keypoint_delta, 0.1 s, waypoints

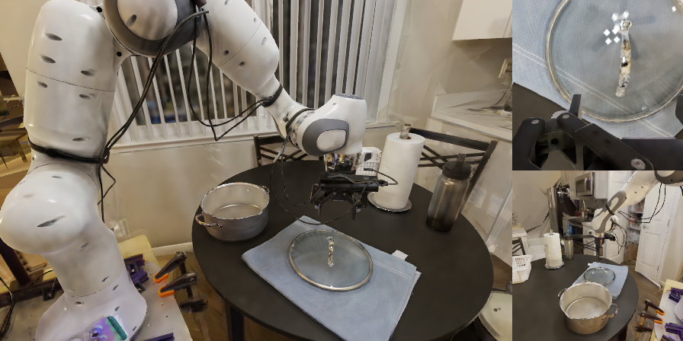R 217 450 615, 2 100 2, -98 2 20, 88. Camera 610, -1 43 90, 100 3 0

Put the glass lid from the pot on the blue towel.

R490499493502501493494500496
